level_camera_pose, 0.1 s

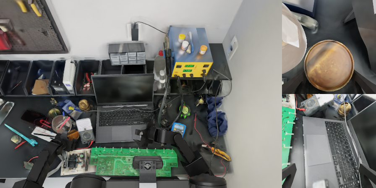R -25 1026 350, -76 54 35, 16 -37 92, 96. L -414 1162 348, 20 81 56, 94 0 -34, 69. Camera 1180, 0 87 49, 100 0 0
R494757338424554535516463592096 L396790337520581556594500466069

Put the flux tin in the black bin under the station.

R494757338424554535515463592097 L396789336520581555594501466063
